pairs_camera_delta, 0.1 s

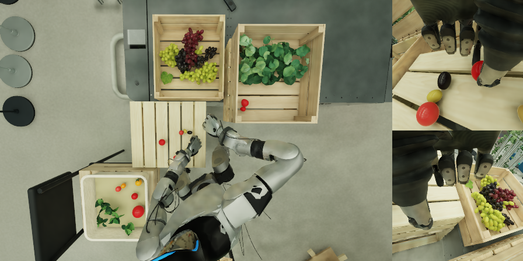R 79 -27 713, 14 -2 99, -89 -43 12, 58, tips -15 57 143, -14 134 146, -20 81 88, -31 82 80, -48 89 77. L -21 69 872, -16 -16 97, 84 -55 4, 24, tips 7 74 140, 5 113 141, 11 84 89, 24 88 82, 39 94 78. Camera 987, 0 10 -99

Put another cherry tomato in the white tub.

R: position x=+0 y=+0 z=+0 grip=+2 thumb thumb_x=+0 thumb_y=+1 thumb_z=+0 index index_x=+0 index_y=-1 index_z=+0 ring ring_x=+0 ring_y=+0 ring_z=+0 | L: rotation rx=+0.0 ry=-0.1 rz=+0.0 grip=-24
